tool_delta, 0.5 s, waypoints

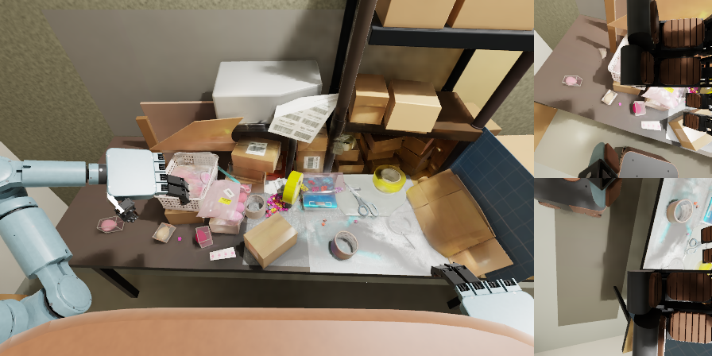R 397 604 139, 16 99 -7, -40 0 -91, 117, tips -77 -52 121, -112 -183 109, -88 -197 103, -14 -81 61, 5 -92 52. L -293 513 370, -46 88 13, 69 25 68, 103, tips -78 61 116, -99 176 111, -76 189 107, -12 82 61, 8 92 53. Base. Camera 890, -1 75 66, 100 1 0

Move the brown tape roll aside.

R500500500500500500499t500501500r500500500l500500500 L500500500500500500501r500500500 B523510503
